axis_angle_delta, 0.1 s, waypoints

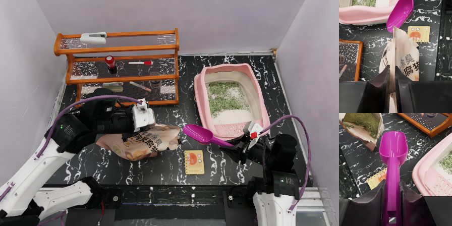R 149 -180 180, 53 83 -19, 83 -55 -7, 21. L 163 83 296, 26 -82 -51, -96 -15 -25, 6. Camera -166 10 934, 51 1 -86, 0 -100 -1

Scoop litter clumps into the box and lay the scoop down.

right position: 2.2 0.6 0.5; rotation: 0.63 -0.51 -0.59 5.2; gripper: 0.0
left position: 0.0 0.0 0.0; rotation: -0.40 0.72 -0.56 0.8; gripper: 0.0
